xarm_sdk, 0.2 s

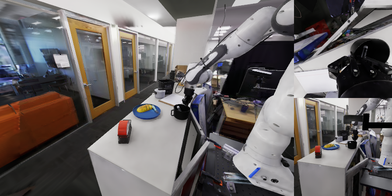R 399 -230 74, 1 5 -100, 29 95 5, 5. Camera 268 583 482, 49 -78 -40, -84 -54 0
arm.set_servo_cartesian([398.9, -230.3, 73.7, 177.3, -0.4, 162.9])
arm.set_gripper_position(47)

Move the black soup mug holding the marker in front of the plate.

arm.set_servo_cartesian([409.1, -234.6, 73.7, 177.5, 0.0, 162.8])
arm.set_gripper_position(0)
